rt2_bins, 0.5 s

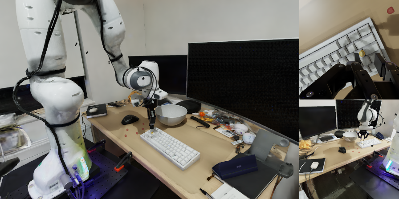R 388 -121 81, -2 1 -100, 72 70 -1, 31. Camera -217 -560 503, 76 56 -34, 58 -81 -4

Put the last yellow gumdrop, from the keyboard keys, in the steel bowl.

0 128 128 128 128 128 128 166
